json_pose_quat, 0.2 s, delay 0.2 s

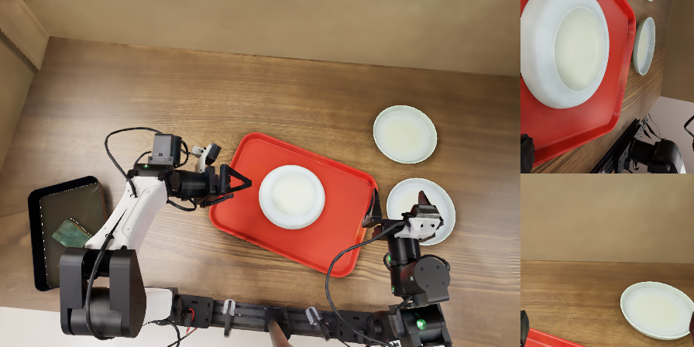R 274 -222 248, 100 3 -9, 3 -100 1, 92. L 283 116 148, 14 -87 -48, 9 -47 88, 92. Camera 74 51 924, 31 2 -95, 9 -100 1
{"right": {"position": [0.274, -0.222, 0.248], "rotation": [0.006, -0.737, -0.014, -0.676], "gripper": 0.092}, "left": {"position": [0.283, 0.116, 0.148], "rotation": [0.509, 0.856, 0.077, 0.037], "gripper": 0.092}}

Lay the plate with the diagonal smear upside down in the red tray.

{"done": true}
